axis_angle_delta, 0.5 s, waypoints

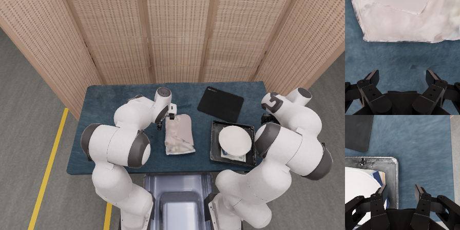R 446 -525 173, 2 12 -99, -13 -98 -12, 49. L 461 143 138, 1 15 -99, -100 -2 -1, 84. Camera -126 28 1239, 50 2 -86, 3 -100 -1

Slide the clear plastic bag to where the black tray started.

right position: 0.0 0.0 0.0; rotation: 0.24 0.42 0.87 0.6; gripper: 5.0
left position: -1.4 0.8 0.8; rotation: -0.25 0.77 -0.59 0.9; gripper: 8.4
